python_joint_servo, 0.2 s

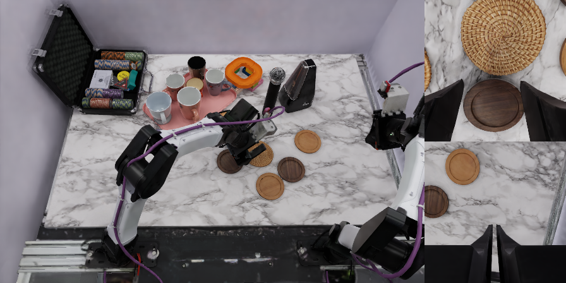R joints -31 69 68 -55 -26 -33, 269 -395 199, 64 12 -76, 18 -98 -1, 5. L joints -47 119 86 -27 10 18, 316 -58 31, 20 -49 -85, -92 -39 0, 73. Camera -165 47 947, 49 -1 -87, -1 -100 0
right.servo_j([-0.548, 1.212, 1.186, -0.968, -0.458, -0.579])
right.gripper.move(0.005)
left.servo_j([-0.813, 2.079, 1.506, -0.468, 0.183, 0.307])
left.gripper.move(0.073)

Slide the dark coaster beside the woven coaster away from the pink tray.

left.servo_j([-0.814, 2.103, 1.460, -0.416, 0.186, 0.315])
